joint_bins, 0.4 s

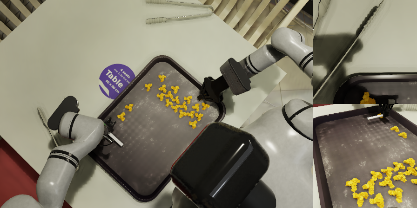R joints -22 109 -89 -81 -105 -72 73, 171 -200 14, 26 62 -74, 92 -38 0, 0. L joints -65 -99 154 67 106 59 -247, 323 85 31, 2 -6 -100, 0 -100 6, 8. Camera 142 55 1017, 12 -14 -98, -75 -66 0

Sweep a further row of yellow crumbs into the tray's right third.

128 128 128 129 129 128 127 0 135 140 131 132 128 128 136 0
